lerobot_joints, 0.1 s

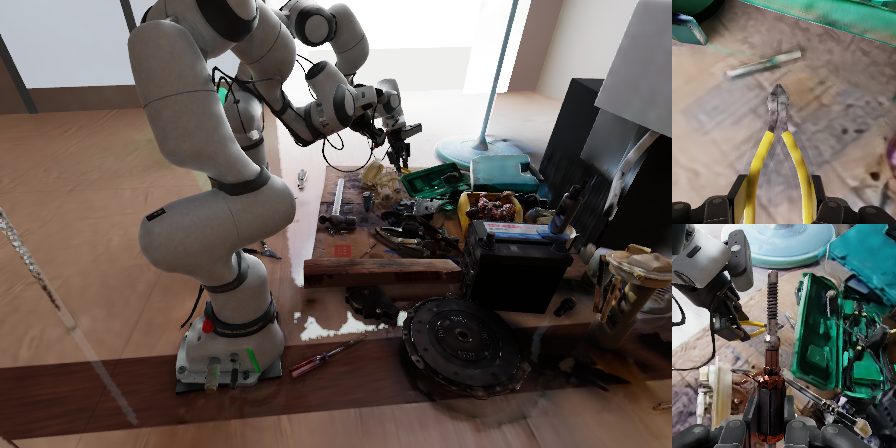R joints -62 -25 115 -128 -7 179 41, 428 223 231, 62 35 -70, 48 -88 0, 23. L joints -4 27 16 -120 -48 146 102, 600 412 30, 20 -27 -94, -79 -61 1, 50. Camera 99 -827 642, 14 81 -56, 98 -17 0
{"right_j1.pos": -62.2, "right_j2.pos": -25.3, "right_j3.pos": 114.8, "right_j4.pos": -128.3, "right_j5.pos": -7.0, "right_j6.pos": 178.8, "right_j7.pos": 40.9, "right_grip.pos": 25, "left_j1.pos": -4.1, "left_j2.pos": 27.4, "left_j3.pos": 16.0, "left_j4.pos": -120.0, "left_j5.pos": -48.0, "left_j6.pos": 146.3, "left_j7.pos": 101.7, "left_grip.pos": 56}

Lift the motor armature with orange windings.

{"right_j1.pos": -62.2, "right_j2.pos": -25.3, "right_j3.pos": 114.8, "right_j4.pos": -128.3, "right_j5.pos": -7.0, "right_j6.pos": 178.8, "right_j7.pos": 40.9, "right_grip.pos": 0, "left_j1.pos": -2.6, "left_j2.pos": 29.7, "left_j3.pos": 15.0, "left_j4.pos": -118.5, "left_j5.pos": -49.2, "left_j6.pos": 147.2, "left_j7.pos": 103.8, "left_grip.pos": 12}
